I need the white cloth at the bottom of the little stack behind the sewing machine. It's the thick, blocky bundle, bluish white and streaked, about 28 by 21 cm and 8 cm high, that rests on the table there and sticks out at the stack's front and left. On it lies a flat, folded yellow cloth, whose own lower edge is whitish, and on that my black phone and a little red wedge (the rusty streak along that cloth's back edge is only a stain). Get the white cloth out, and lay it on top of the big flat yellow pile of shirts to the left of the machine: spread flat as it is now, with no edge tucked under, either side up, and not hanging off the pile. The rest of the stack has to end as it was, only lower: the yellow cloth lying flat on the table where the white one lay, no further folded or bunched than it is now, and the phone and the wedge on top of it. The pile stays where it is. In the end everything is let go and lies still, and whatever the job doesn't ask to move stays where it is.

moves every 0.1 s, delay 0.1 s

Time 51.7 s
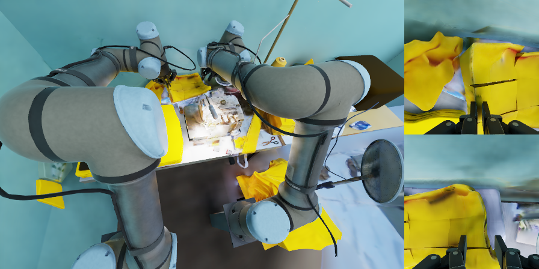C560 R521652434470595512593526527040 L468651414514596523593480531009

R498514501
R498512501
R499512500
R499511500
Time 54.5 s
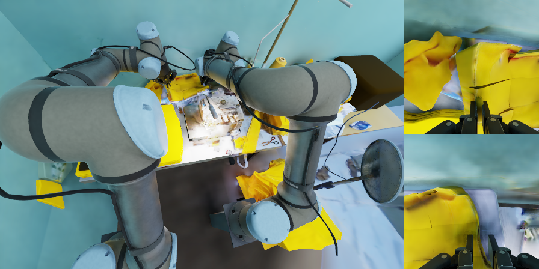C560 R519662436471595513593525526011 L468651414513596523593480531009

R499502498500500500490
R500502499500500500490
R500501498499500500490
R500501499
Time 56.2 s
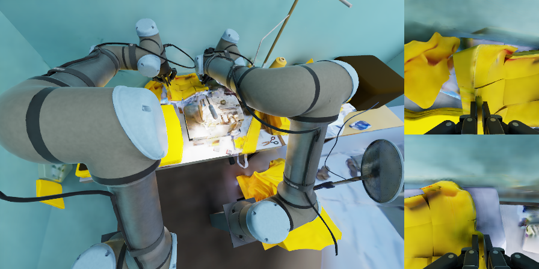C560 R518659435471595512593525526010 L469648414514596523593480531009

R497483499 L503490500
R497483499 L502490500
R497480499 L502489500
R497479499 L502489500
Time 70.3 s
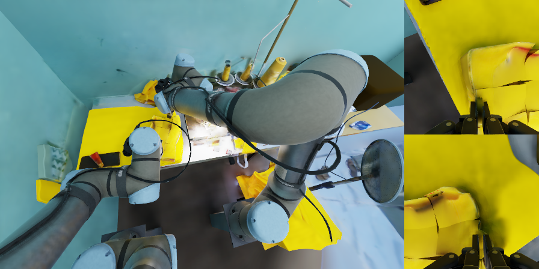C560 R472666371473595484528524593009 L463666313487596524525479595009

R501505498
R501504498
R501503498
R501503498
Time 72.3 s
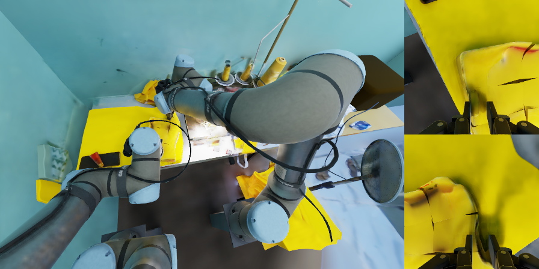C560 R472668370474595482528525593025 L463667313488596524525479595024

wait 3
R500494500500500500507 L500494500500500500507
R500488500500500500507 L500488500500500500507
R500485501500500500506 L500486500500500500507
R499483501501500500511 L500486500500500500519
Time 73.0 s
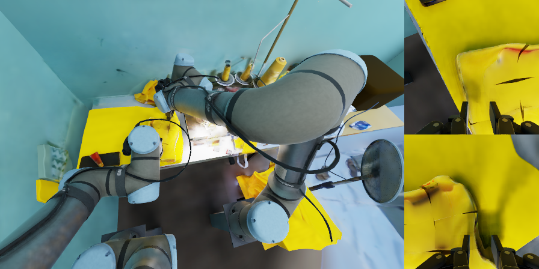C560 R472665370474595482528525593031 L463664313488596524525479595031

R499483501501500500511 L500485500500500500519
R499481500501500501510 L500483500500500500519
R499482501 L500484500500500500507
R500481500 L500484500
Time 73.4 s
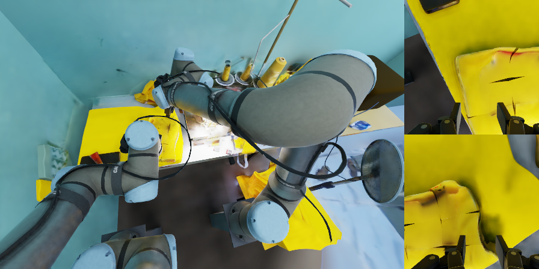C560 R472659370474595482528525593042 L463658314488596524525480595050

R500485501 L500487500
R500491500 L500493500
R500496501
R500497501
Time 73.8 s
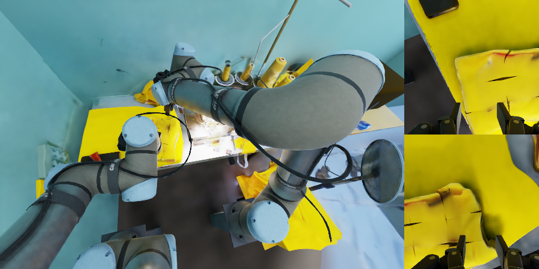C560 R472656370474595483528525593042 L463655314488596524525479595050

R500498501
R500498500
R500498500
hold
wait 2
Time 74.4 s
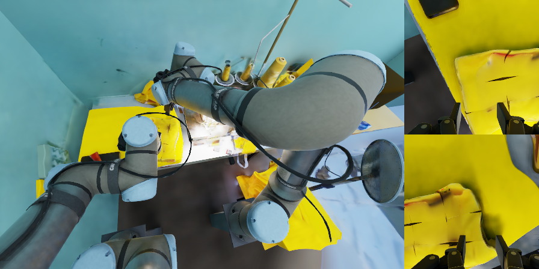C560 R472656370473595483528525593042 L463655314488596524525479595050

R501494500501501501500 L498498502
R503488500 L496496505499499499500
R505484500502501503500 L495495507
R505485499502501503500 L495495507
R505485499502501503500 L495495507500499500500
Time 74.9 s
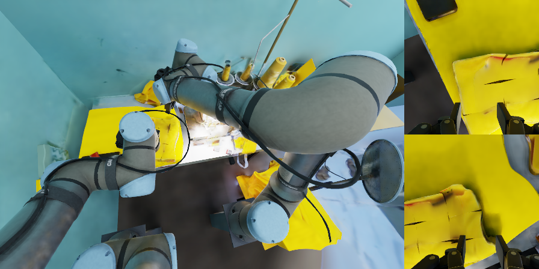C560 R473651370470594485528523593042 L461653316488597523524480595050

R505485499502501503500 L495495507
R505485500502501503500 L496496507500499499500
R504488500502501503500 L496497505
R504488499 L496496506499499499500
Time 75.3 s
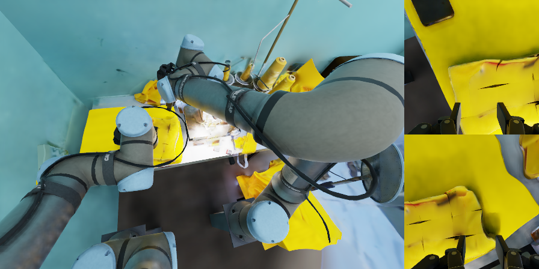C560 R475645370467593488528522593042 L459652318489597523522480595050

R504487499501501502500 L496496506
R505485499502501503500 L496495508
R505485500502501503500 L495495507500499499500
R505485499502501503500 L495495507
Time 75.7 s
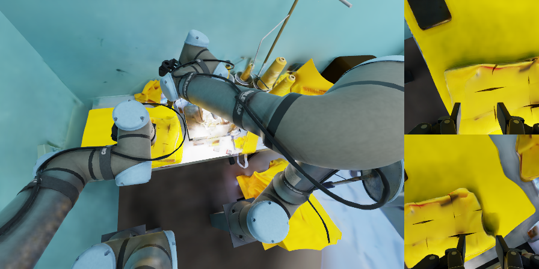C560 R476640370463593491529521593042 L458650321489597522521480596050

R505485499502501503500 L495495507
R505484499502501503500 L496496507499499500500
R504488500502501502500 L496496506
R504489499502501502500 L496497506500499499500
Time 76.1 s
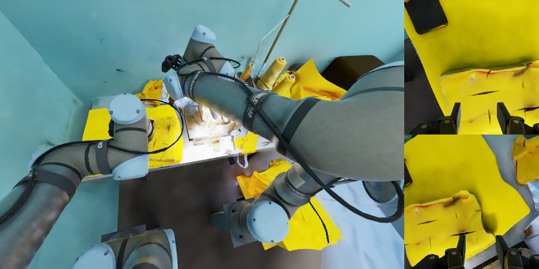C560 R478634370460591493529520594042 L456648323489597521520481596050

R505488499502501503500 L496496507
R507486499502501503500 L496496508500499499500
R506485499502501503500 L496495508
R506485499502501503500 L496496508499498499500
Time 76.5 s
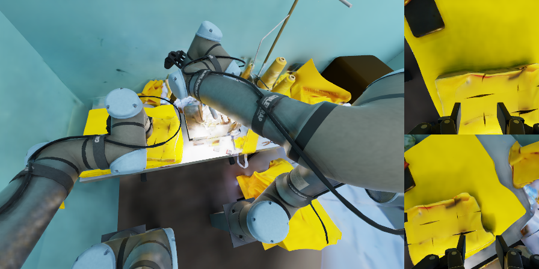C560 R480629370457590496530518594042 L455647326490597521519481596050

R506485499502501503500 L496496508
R506486499502501503500 L496496508
R504491499 L497497505
R506492499501501502500 L498498507500499499500
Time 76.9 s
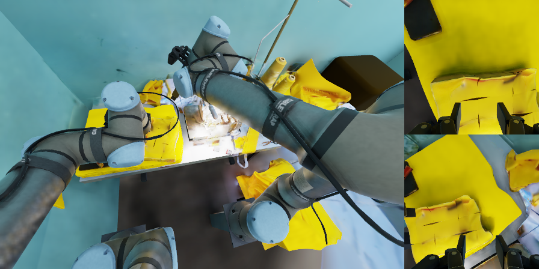C560 R482624370453588499530517594042 L453645328491597521518481597050

R508492498502501503500 L498498508
R511489497503501504500 L498497511
R511489497503501504500 L498497510499499499500
R511488497503501503500 L498497511
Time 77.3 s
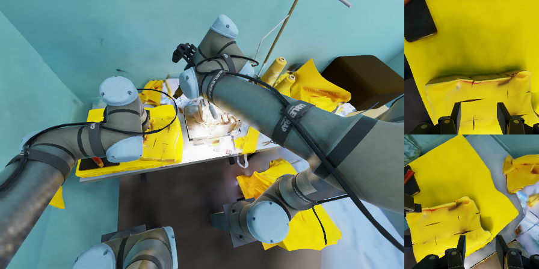C560 R485620369450586502531515594042 L452644332491597521516481597050

R510488497502502503500 L497497511
R508491497502501503500 L498498508
R509494497502502503500 L499499510
R511495497503501503500 L500500513499501499500
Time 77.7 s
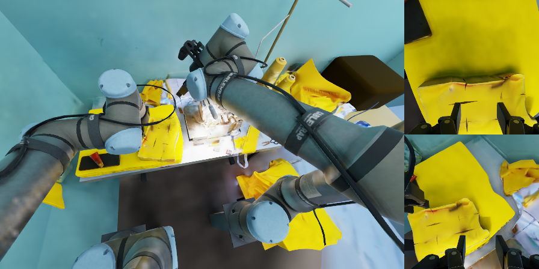C560 R488617368446584506532514594042 L452643335492598520516481597050

R513494496503502503500 L500499517
R513494496503502504500 L501499516499502498500
R513494496503502504500 L501499516
R513494496503502504500 L501500516
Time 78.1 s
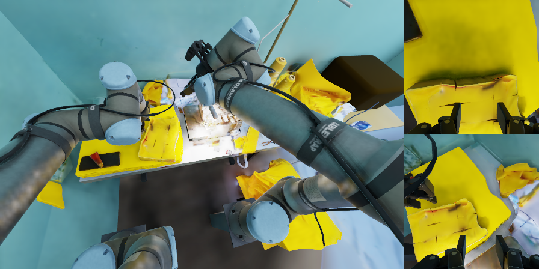C560 R493614367442581511534512593042 L452643341494598519517482597050

R513494496503502503500 L500500516500501499500
R508496497502502502500 L501500511
R509498497502502502500 L502500511500502499500
R510499496502502502500 L502501512
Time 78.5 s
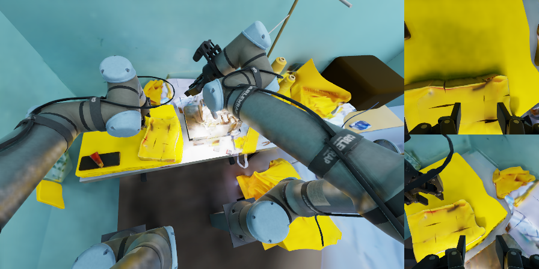C560 R497612366440579515535510593042 L452643346495598519518482597050

R514498495503502503500 L503501516499502499500
R514497495503502503500 L504502516
R514498496503502503500 L504502516
R514498495503502503500 L504502516500502499500
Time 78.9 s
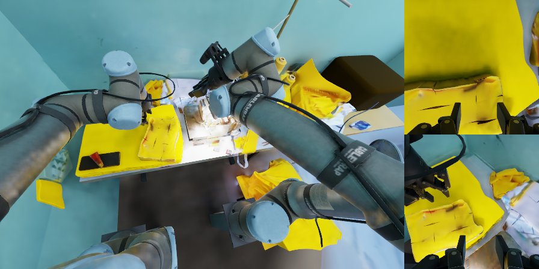C560 R502611364438576519538507592042 L453643352496598518519483597050

R514498495503501503500 L503501516
R514498495502501503500 L504501516
R514498496502502503500 L503502515499501499505
R514498496503502504500 L504502516499501499505
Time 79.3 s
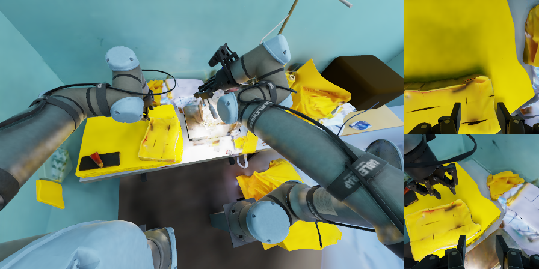C560 R507610362435572523539506592042 L453643357498598519521482596050

R514498495503502504500 L504502516499502499505
R514498495503502503500 L504502516
R514498495502502503500 L504502516500502499500
R514498495503502503500 L504502516
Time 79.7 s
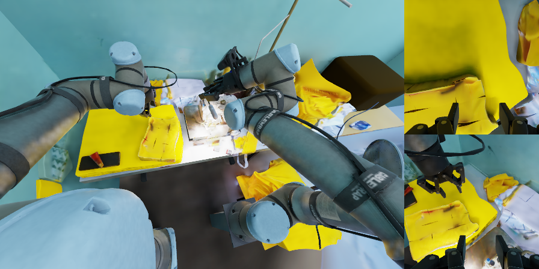C560 R512609361432568528541504591042 L454644363499598518522483596055

R514498495503502503500 L504502516500502498500
R514498495503502503500 L504502515
R514498496502502503500 L503502515
R514498495502501503500 L503502515499501499500
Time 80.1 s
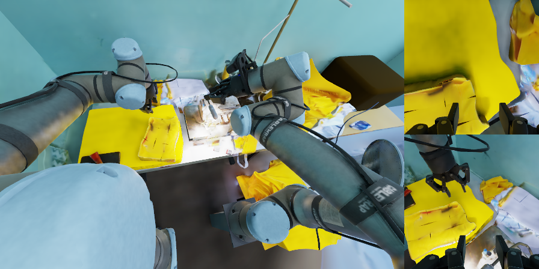C560 R517608359430564532543503590042 L455644369501598518523482596055

R514498495503502503500 L504502516
R514498495503502503500 L504502516499502499500
R514498495503502503500 L504502516
R514498495503502503500 L504502516499502499500
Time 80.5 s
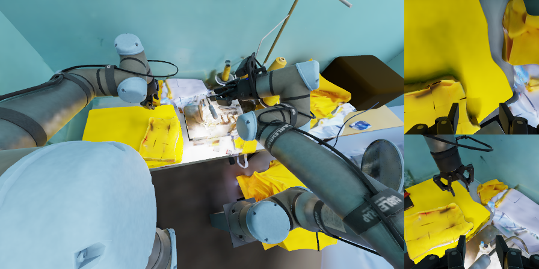C560 R523607357429560536545501589042 L456645375502599517525483595055

R514498495503502503500 L504502516
R514499496503502503500 L504502515
R509499497 L504503515500501499500
R504501499 L504503515500502499500
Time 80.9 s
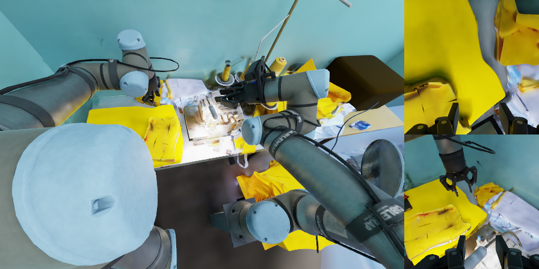C560 R527606356427556540547499588042 L457645381503599516526483595055

L504502516
L503502516499502499500
L504502516
L504503516
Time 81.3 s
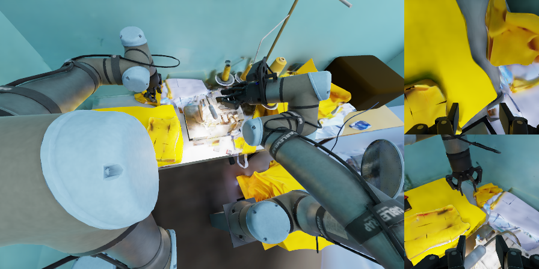C560 R527606356427556540547499588042 L458646387505599516528483595055

L504502516500501499500
L504502515
L504502515500502498500
L504503515
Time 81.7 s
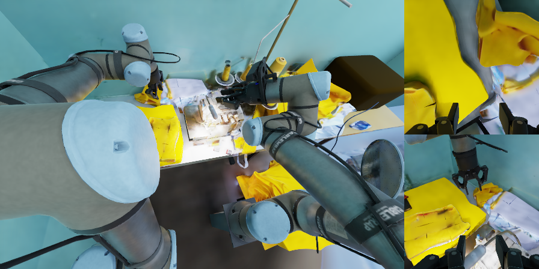C560 R527606356427556539547499588042 L459646393507599516528483594055

L504503516499502499500
L504503516
L504503516499502499500
L505503515
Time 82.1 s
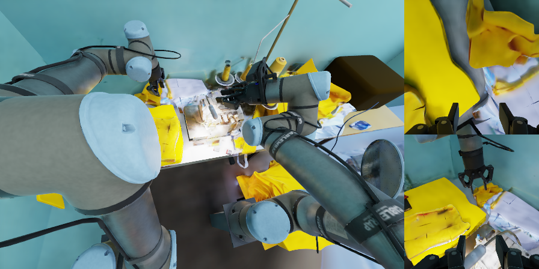C560 R527606356427556539547499588042 L460647398508599515530483594055

L504503515500502499500
L504503514
L505504514499501499505
L505506513499501499505
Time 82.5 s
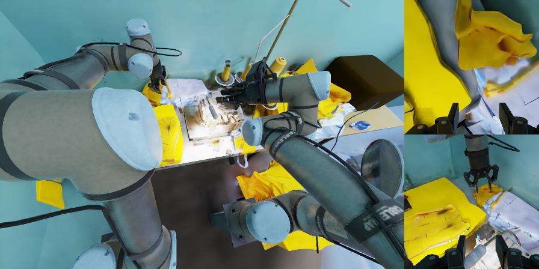C560 R527606356427556539547499588042 L461648404509598515531483593055

L505507513
L505506512
L505505512
L505505510
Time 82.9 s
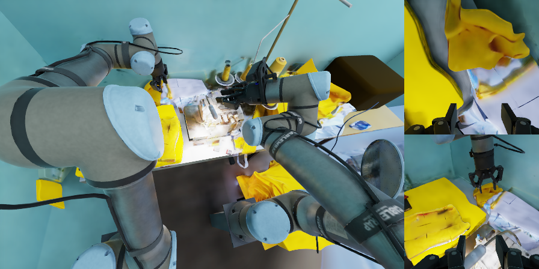C560 R527606356427556539547499588042 L462650409510598514532483593060

L504505508
L504504505
L503504505
L504504505
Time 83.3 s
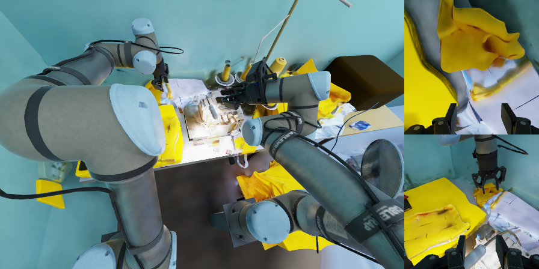C560 R527606356427556539547499588042 L463651411510598514532483593060

L503505506
L503505504
L503505504
L503504504
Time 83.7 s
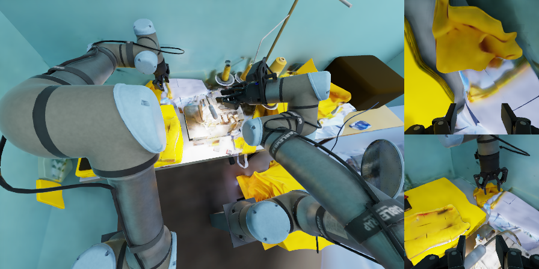C560 R527606356427556539547499588042 L464652413510598514532483593060

L503503504
L503503503
L503503503
L503503503
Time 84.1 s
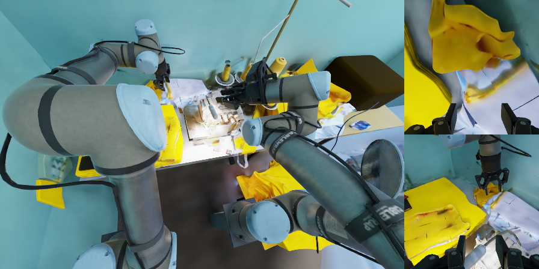C560 R527606356427556539547499588042 L465653414510598514532483593060

L502503503
L502503501
L502503501
L502502502
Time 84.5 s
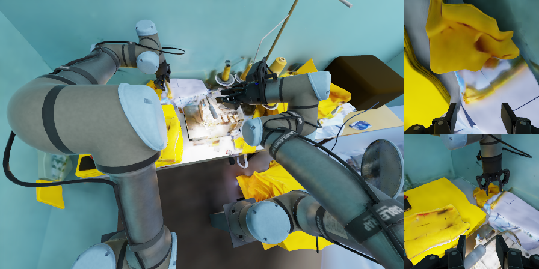C560 R527606356427556539547499588042 L465654415510598514532483593060

L502503503
L502503503
L503503502
L503502502
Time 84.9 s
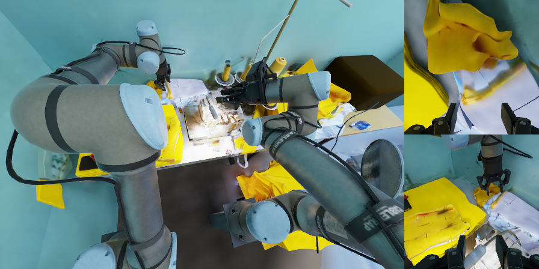C560 R527606356427556539547499588042 L465654416510598514532483593060

L502502502
L502503502
L502503501
L502502500
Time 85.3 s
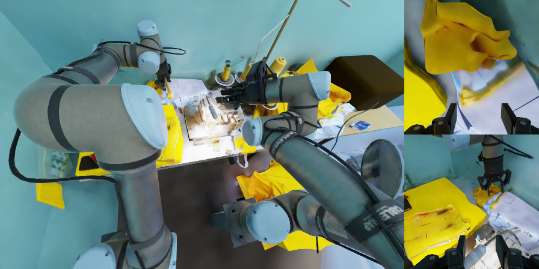C560 R527606356427556539547499588042 L466655416510598514532483593060

hold
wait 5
L501506500503499501500
L502512499505498502500
L503514498506497502500
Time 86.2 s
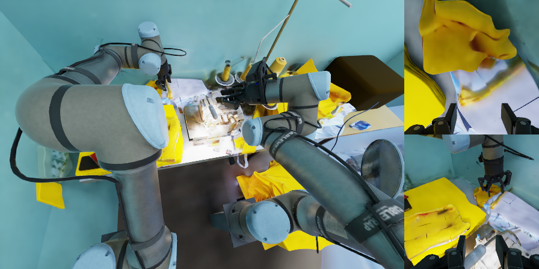C560 R527606356427556539547499588042 L466658417509598517531481593060

L503510498506497502500
L502509499506497502500
L502509499505498502500
L502508499504498501500
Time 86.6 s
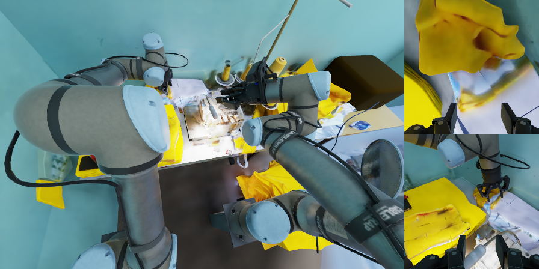C560 R527606356427556539547499588042 L467662416505597524528475593060

L502506498504498501500
L501506498504498501500
L501505499504498502500
L501504500503499501500
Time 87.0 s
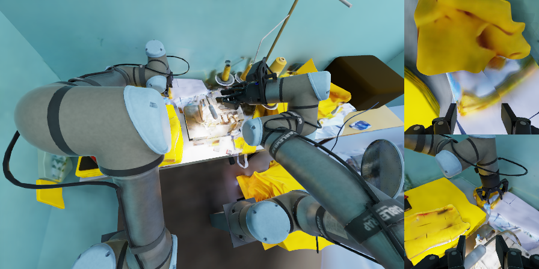C560 R527606356427556539547499588042 L468665416503596529526471592060

L501503500
L501503500501499500500
L500504500501499501500
L501505499
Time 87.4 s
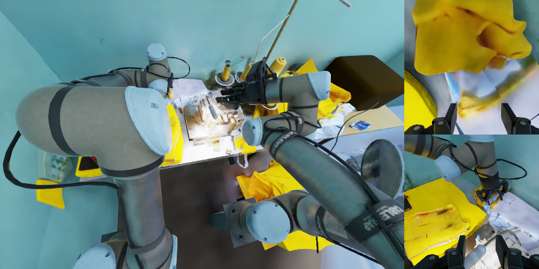C560 R527606356427556539547499588042 L468666416502595531525469592060

L501505499501500501500
L501505499
L500504499501499500500
L500503500
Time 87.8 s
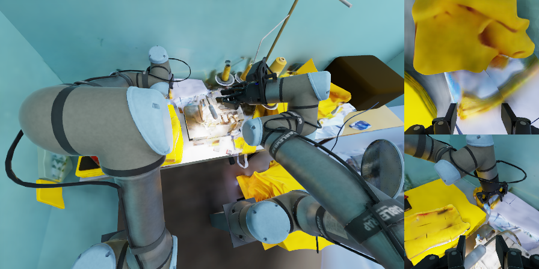C560 R527606356427556539547499588042 L468667416501595532526468591060

L500503500
L500503501
L500503501
L500503501
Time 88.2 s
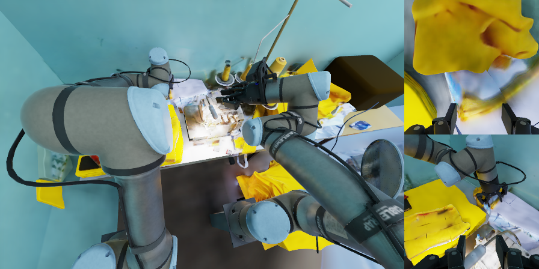C560 R527606356427556539547499588042 L468669416501595532525468592060

hold
L500501501
L500501501
L500502501
